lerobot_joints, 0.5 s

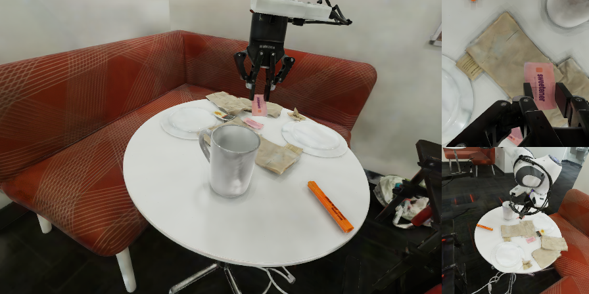R joints 1 30 -5 -103 20 123 37, 610 19 141, -15 25 -96, 81 59 3, 32. Camera 461 480 341, 36 -71 -60, -86 -51 8
{"j1.pos": 1.3, "j2.pos": 30.5, "j3.pos": -4.9, "j4.pos": -103.2, "j5.pos": 19.8, "j6.pos": 122.9, "j7.pos": 37.5, "grip.pos": 36}

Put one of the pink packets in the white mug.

{"j1.pos": 20.8, "j2.pos": 18.4, "j3.pos": -5.2, "j4.pos": -114.9, "j5.pos": -1.1, "j6.pos": 135.7, "j7.pos": 54.8, "grip.pos": 0}
